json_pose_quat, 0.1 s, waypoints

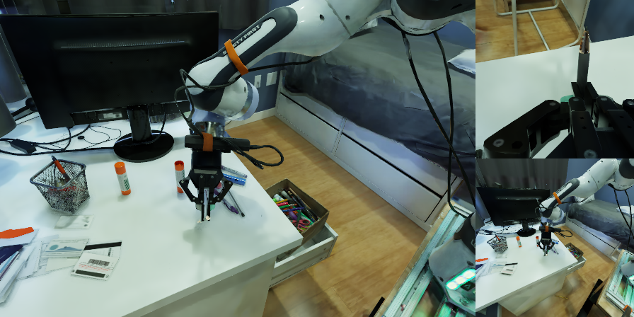R 468 348 78, -55 46 -70, 52 84 14, 9. Camera 111 608 579, 57 -56 -60, -67 -74 6
{"arm": {"position": [0.468, 0.348, 0.078], "rotation": [0.349, -0.228, -0.894, -0.166], "gripper": 0.009}}

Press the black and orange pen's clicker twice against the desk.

{"arm": {"position": [0.450, 0.353, 0.101], "rotation": [0.420, -0.258, -0.845, -0.206], "gripper": 0.000}}
